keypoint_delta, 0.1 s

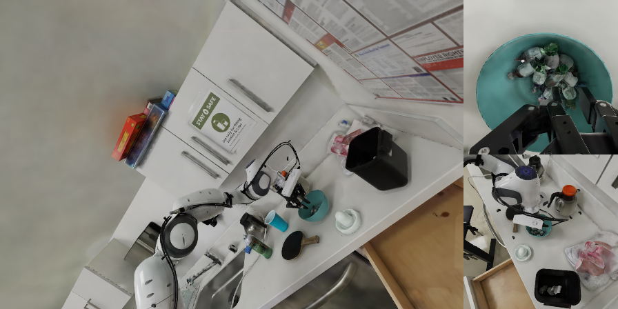R -66 497 877, 0 100 4, -88 2 -47, 26. Camera 597, -9 7 99, 59 81 0

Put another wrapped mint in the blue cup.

R516506498502502495493500491
